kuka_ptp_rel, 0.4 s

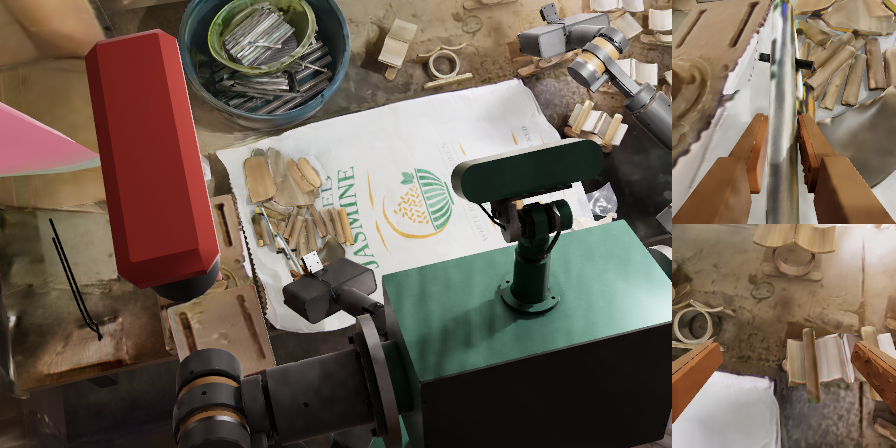R joints 165 -82 50 73 15 -72 -150, 656 -330 163, 62 8 -78, 12 -99 0, 72. L joints -80 -111 150 -111 88 86 -49, 297 242 96, 61 40 -69, 31 -92 -26, 15. Camera -146 279 1524, 34 -8 -94, -23 -97 0

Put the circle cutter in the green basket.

R: GRIP(71.6)
L: PTP_REL {A1 -13.63, A2 -4.88, A3 -12.08, A4 8.68, A5 -4.90, A6 -10.45, A7 7.78}
L: GRIP(0.0)
